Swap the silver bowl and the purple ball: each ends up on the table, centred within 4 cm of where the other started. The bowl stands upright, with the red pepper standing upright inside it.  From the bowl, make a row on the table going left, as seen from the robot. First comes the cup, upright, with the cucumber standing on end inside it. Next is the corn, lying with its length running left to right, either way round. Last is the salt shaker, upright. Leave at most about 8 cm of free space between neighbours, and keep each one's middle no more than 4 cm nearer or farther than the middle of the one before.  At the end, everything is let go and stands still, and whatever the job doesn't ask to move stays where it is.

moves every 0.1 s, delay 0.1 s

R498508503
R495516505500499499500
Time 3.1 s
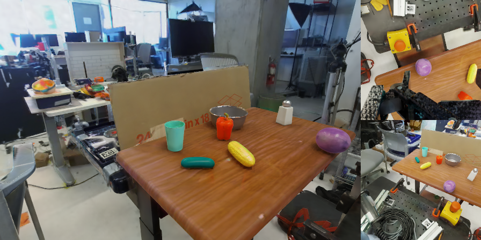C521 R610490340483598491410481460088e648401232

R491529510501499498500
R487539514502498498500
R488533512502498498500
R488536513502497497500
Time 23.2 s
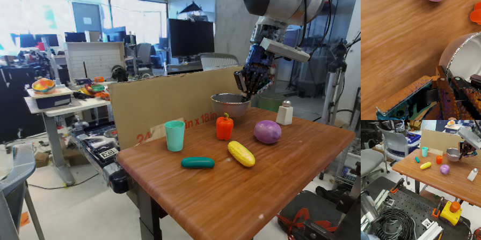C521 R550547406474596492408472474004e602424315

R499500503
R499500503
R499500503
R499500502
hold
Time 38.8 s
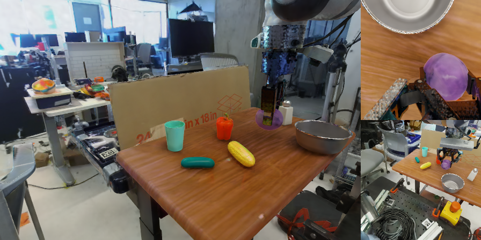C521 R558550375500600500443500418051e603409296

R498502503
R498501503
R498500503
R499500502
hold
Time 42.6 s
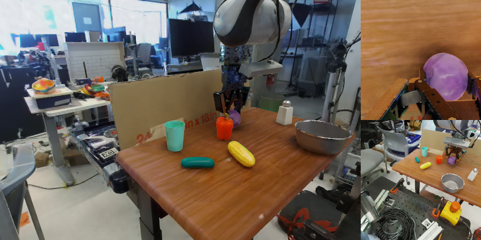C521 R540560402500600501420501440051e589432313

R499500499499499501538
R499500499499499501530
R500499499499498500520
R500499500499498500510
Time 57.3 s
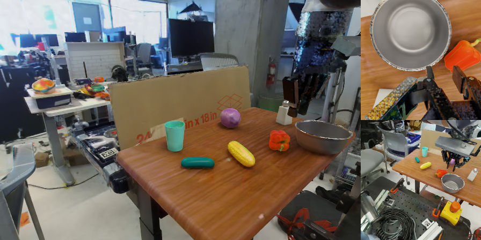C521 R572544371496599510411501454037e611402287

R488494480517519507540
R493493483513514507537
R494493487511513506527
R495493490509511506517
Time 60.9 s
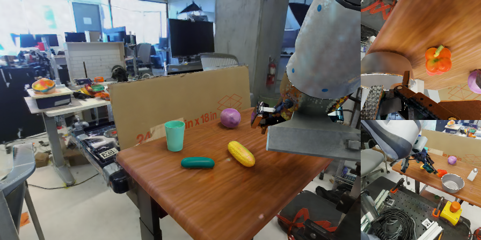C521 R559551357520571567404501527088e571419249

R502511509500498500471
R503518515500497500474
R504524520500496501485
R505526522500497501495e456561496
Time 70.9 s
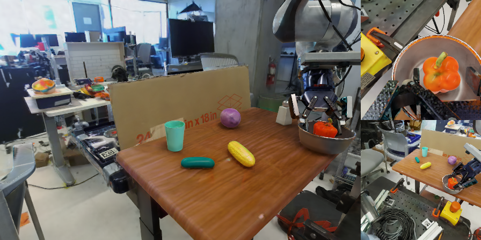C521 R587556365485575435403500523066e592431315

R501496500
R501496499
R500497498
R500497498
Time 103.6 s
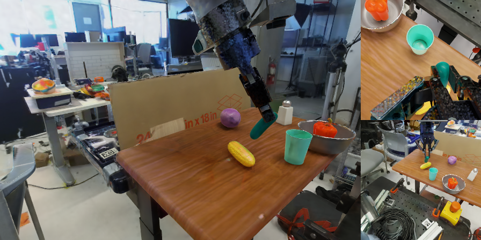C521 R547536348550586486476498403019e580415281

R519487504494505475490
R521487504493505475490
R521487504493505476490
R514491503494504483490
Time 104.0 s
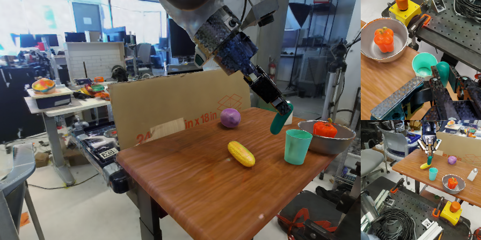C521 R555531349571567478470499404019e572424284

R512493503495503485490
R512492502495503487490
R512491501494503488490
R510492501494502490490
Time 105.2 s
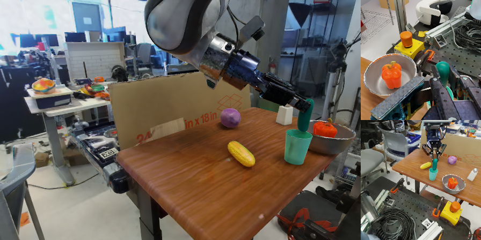C521 R565531350584545469465503406019e564438290

R498497499496500500490
R498495499496500500490
R498495498496500501490
R498495498496500501490
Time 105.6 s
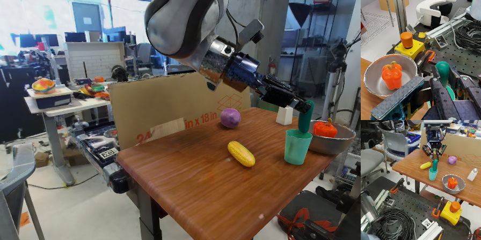C521 R565531350584544469465502407019e564439291

R498497498497500501490
R499499498
R499500498
R499501499
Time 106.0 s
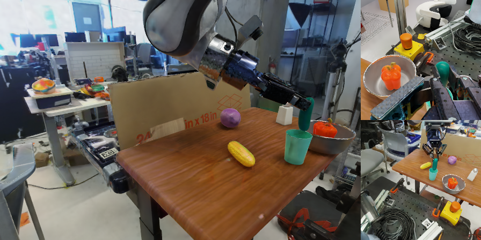C521 R565530350584543468465500406019e564439291

R499501499
R499501499
R499501499
R499501499
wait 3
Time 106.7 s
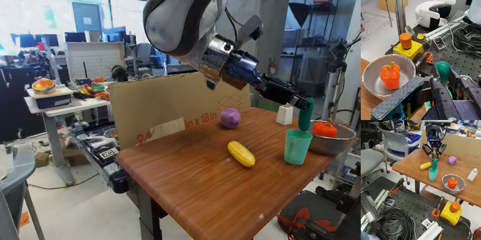C521 R565530350584544468465499406019e564439291

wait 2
R500504499
R500508499
R500514500
R499519500
R499522501
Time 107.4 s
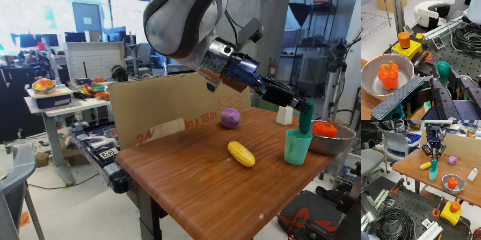C521 R565532349584543467464499407019e564440291

R499524502
R498520503
R498518503
R497516503
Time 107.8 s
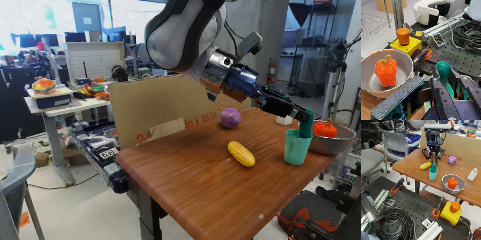C521 R565537349585542467464498407019e562443292

R496515502
R496514502
R496513502
R497512501
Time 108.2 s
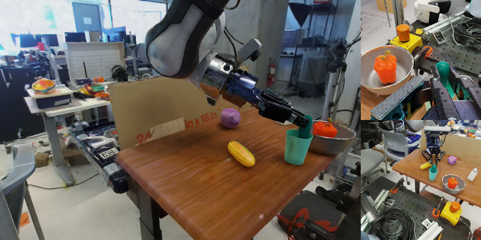C521 R565540350585542467464498407019e562445292

R497511501
R497509501
R497508501
R497508501
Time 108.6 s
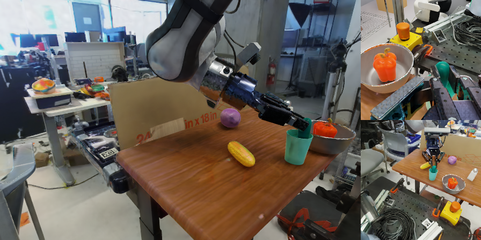C521 R565541350585542467464498407019e561446293

R497508501
R497506501
R499504500
hold
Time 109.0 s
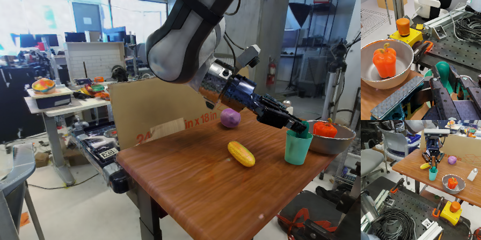C521 R564543350584544468464499407019e562446293

R500500500500500500522
R501498500500500499522
R501498500500500499522
R501498500500499499513
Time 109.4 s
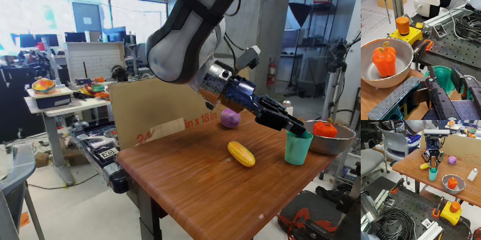C521 R564544350584544467464499407038e562446293

R501498500
R501498500
R501498500
R501498500
R501498500
R501498500
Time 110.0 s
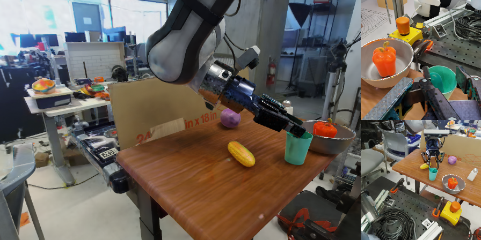C521 R564544350584544468465499406041e562446293

R501498500
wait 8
R498491499500502502500
R497484499501504504500
R489485500504509510500
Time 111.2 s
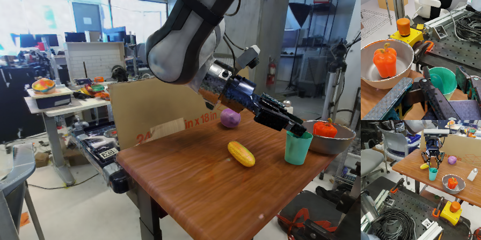C521 R564542350584543468465500406041e562445293

R483489501507514515500
R479497500509518519540
R479505501511520521540
R481511500512521521540
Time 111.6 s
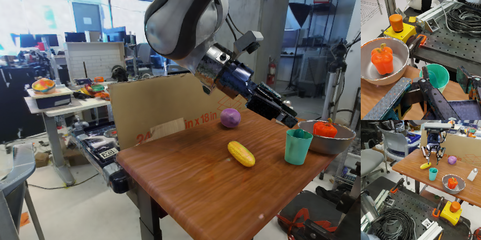C521 R558539351573556462454500411054e565439293

R483513498513521521535
R483514497514521520525
R484512496514521519516
R484511495515521518506
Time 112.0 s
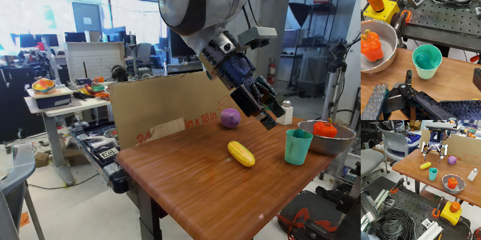C521 R553543352554573459439501421088e570432293

R484510495515521518500
R485510495516521517500
R486509495517521516500
R486509495518521515500
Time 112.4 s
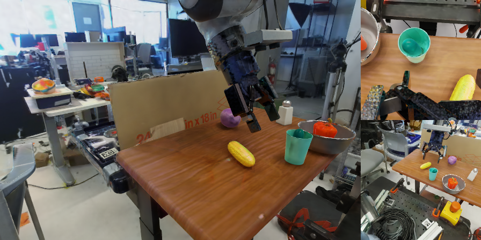C521 R547546352534586463426501433088e575424290

R486508495519521515500
R486508496519521514500
R486507496519521513500
R487507498519521512500
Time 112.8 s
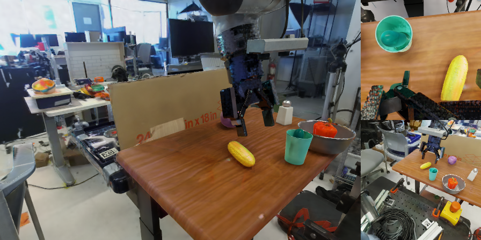C521 R542550352517595475415501447088e580417285

R488506499518520510500
R492504499514517508500
R494503500512514507500
R495502503510512506500
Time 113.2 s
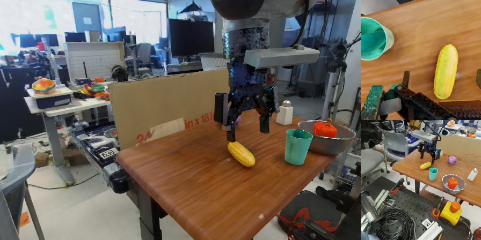C521 R537553351507599488408502460088e581414281

R496501504509511505500
R496501505509510505500
R496501505509510505500
R497500505508509504500
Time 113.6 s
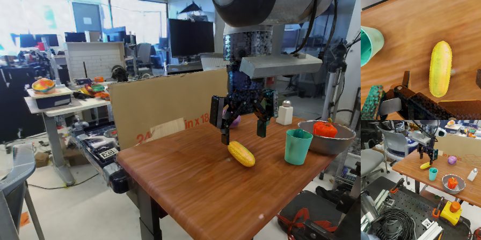C521 R534554351503600495406501466088e581413279

R500499505505507503500
R502497505504505503500
R504497506503505503500
R505496506503504503500
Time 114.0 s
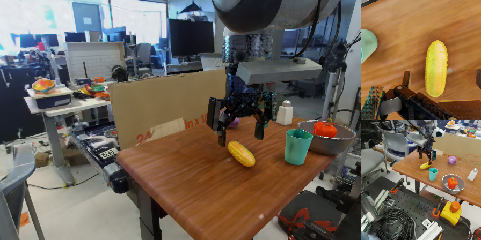C521 R533555351502600498405501469088e581413278

R504496505502504502500
R504496505502504502500
R503496504502503502500
R502498502
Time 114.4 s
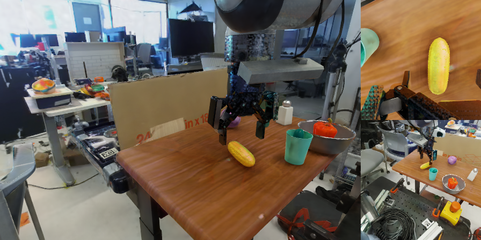C521 R534554352501600500404501471088e581413277

hold
hold
hold
hold
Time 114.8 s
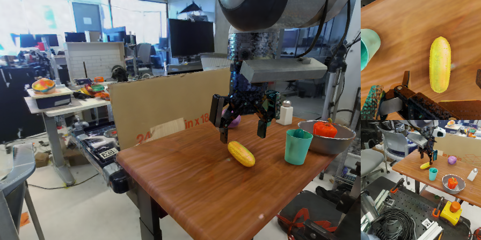C521 R534554352500600500404500472088e582412277

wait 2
R498507502
R497514502
R497521503
R498528503
R499529503
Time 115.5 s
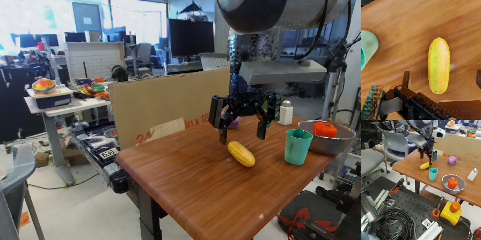C521 R534556351499600500403499474088e581413277

R499528505
R499521506499497499460
R498514506499497500460
R496509507499497500460
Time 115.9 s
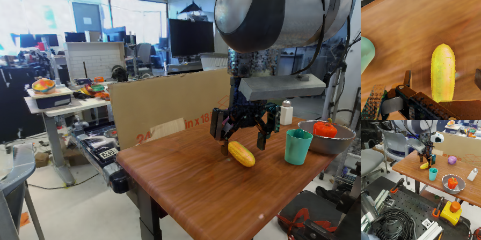C521 R535561351500600500403501474075e578415278

R495507507499497500460
R495507507499497500460
R495507506499497500460
R496507506499498500460
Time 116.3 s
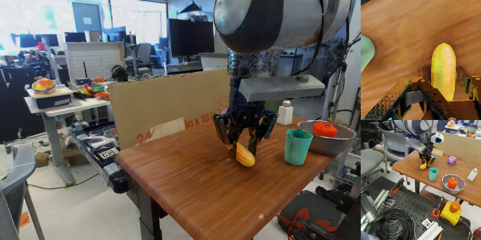C521 R535561351500600500404500473039e578416278

R498506504499499500466
R499505501499499499470
R500505499499499499471
R502498497499500499471
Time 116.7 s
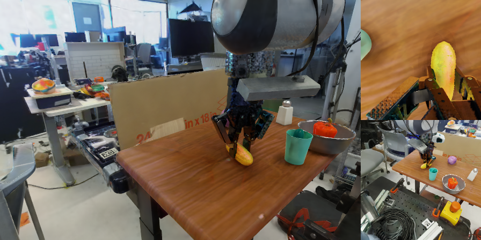C521 R533561353499600501404499472029e578416280

R503490496
R503477496
R503464496
R503465496
R503470494
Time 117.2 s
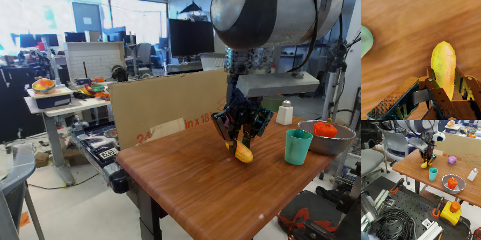C521 R533559354500600500404500471029e579415279

R504478492
R506485492
R506490492
R505494493
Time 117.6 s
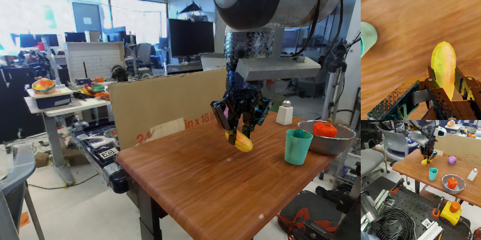C521 R533553353500600500404500471029e581413278

R504497495
R503499498
hold
R500500502
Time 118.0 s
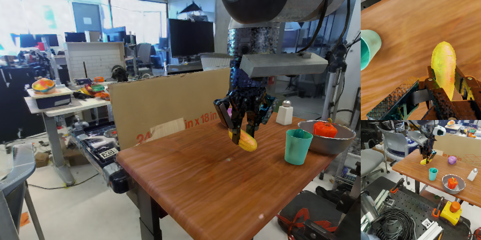C521 R535552351500600499404500473029e583411277

R499501502
R498501502
R498501502
R498501502
R498501502
R498501502
R498501502
R498501502
R498501502
R498501502
R498501502
R498501502
R499501502
R499501501
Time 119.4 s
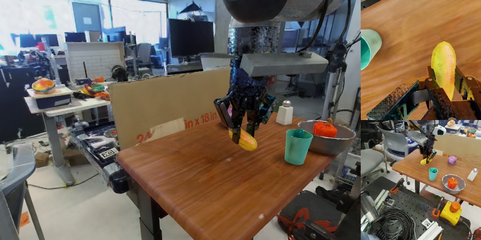C521 R534552352500600499404500473029e583411277

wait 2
R502501495500506500490
R505500489500513500490
R507500484500520500490
R509499480500524500490
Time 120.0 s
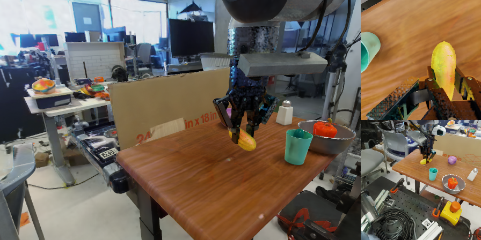C521 R534552351500600500402500481029e583411276

R510497478500526500490
R511495478500527501490
R511493477500528501490
R511492477499528502490
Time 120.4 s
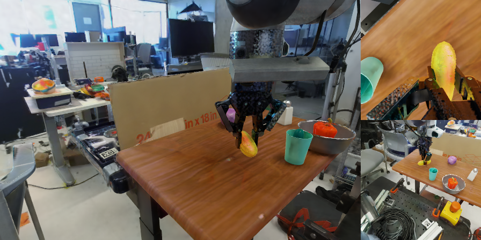C521 R536553347502600501400502506029e583410273

R511492477499528502490
R510493477499528503490
R510494477499528503490
R510495477498528503490
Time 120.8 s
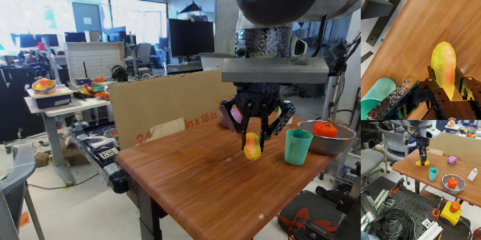C521 R537552343502600502405502532029e584409270

R510497477498528503490
R510498477498528503490
R510501478499528503490
R509504478499528503490
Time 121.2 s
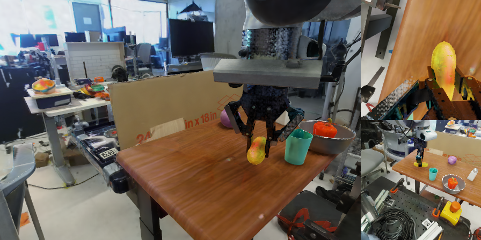C521 R539553339502600502417501555029e585408268

R508508480499528502490
R507511483499527502490
R507509489499521502490
R506510493499514501490
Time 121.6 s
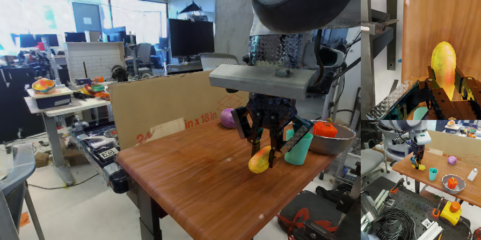C521 R540556335501600501432500574029e584408266

R505511495499510501490
R503512495500508501490
R503512496500507501490
R503511497500505500490
